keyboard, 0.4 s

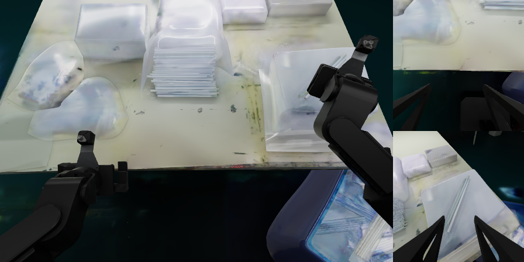R 337 441 348, 34 61 71, 90 0 -43, 56. L -222 558 154, -2 87 49, 100 1 3, 100. Camera 1280, 1 90 43, 100 -2 0

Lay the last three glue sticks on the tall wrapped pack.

R> a1 r10 s13 i1 q6 l1 z3
